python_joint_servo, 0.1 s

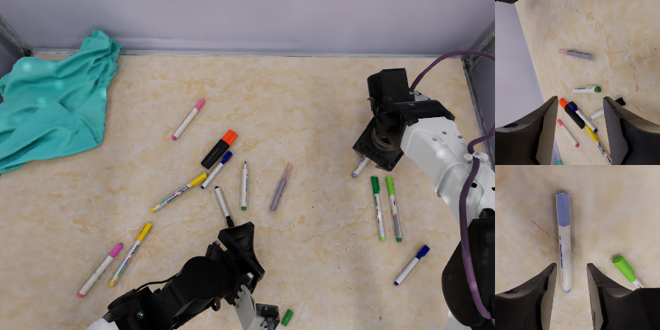R joints 6 124 97 -47 18 41, 458 -285 34, 28 -27 -92, -62 -79 4, 35. L joints -54 86 36 19 0 74, 265 -11 97, 48 -70 -53, -52 26 -81, 47. Camera 163 -17 747, 36 1 -93, 1 -100 -1
right.servo_j([0.110, 2.168, 1.698, -0.817, 0.316, 0.719])
right.gripper.move(0.035)
left.servo_j([-0.945, 1.509, 0.631, 0.325, 0.009, 1.299])
left.gripper.move(0.047)

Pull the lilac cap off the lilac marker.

right.servo_j([0.112, 2.176, 1.660, -0.737, 0.309, 0.714])
left.servo_j([-0.947, 1.514, 0.631, 0.320, 0.002, 1.299])
left.gripper.move(0.048)
